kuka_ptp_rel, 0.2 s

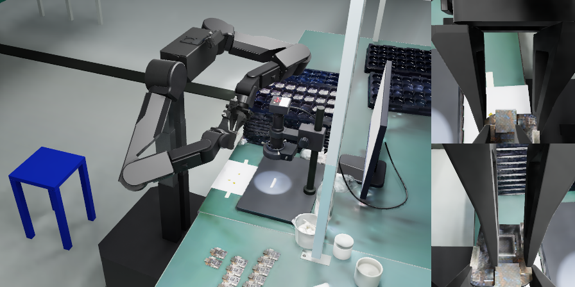R joints -4 47 28 -125 -54 45 42, 315 -79 216, 0 89 -46, 100 0 0, 37. L joints 72 -24 -105 135 65 23 -43, 321 -60 235, -1 -67 -74, -100 1 1, 16. Torso joints 60. Base. Camera 964 -1566 1295, -36 74 -56, 90 43 0

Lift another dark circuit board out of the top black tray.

R: PTP_REL {A1 0.84, A2 1.33, A3 -1.62, A4 -0.04, A5 0.00, A6 0.84, A7 -2.10}
R: GRIP(0.0)
L: PTP_REL {A1 2.04, A2 -4.39, A3 0.74, A4 1.21, A5 1.58, A6 -3.66, A7 0.23}
L: GRIP(16.5)
